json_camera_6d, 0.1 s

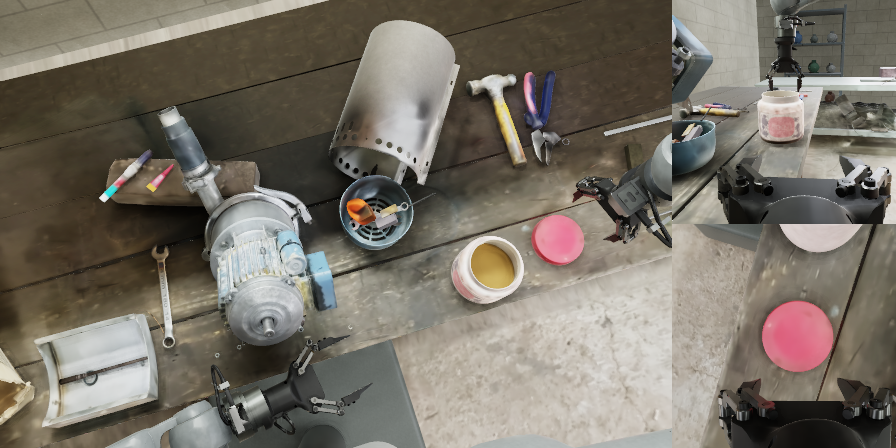R 481 -9 1037, 0 25 97, -56 -80 21, 88. L 38 237 951, 89 -37 28, 43 87 -23, 89. Camera 1073, 0 -26 -97
{"right": {"position": [0.481, -0.009, 1.037], "rotation": [-0.825, 0.547, -0.141, -0.565, -0.798, 0.212], "gripper": 0.088}, "left": {"position": [0.038, 0.237, 0.951], "rotation": [0.158, -0.325, -0.933, 0.433, 0.872, -0.230], "gripper": 0.089}}

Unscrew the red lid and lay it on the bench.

{"right": {"position": [0.479, -0.010, 1.035], "rotation": [-0.823, 0.549, -0.143, -0.568, -0.796, 0.209], "gripper": 0.089}, "left": {"position": [0.039, 0.236, 0.951], "rotation": [0.157, -0.324, -0.933, 0.433, 0.872, -0.230], "gripper": 0.089}}
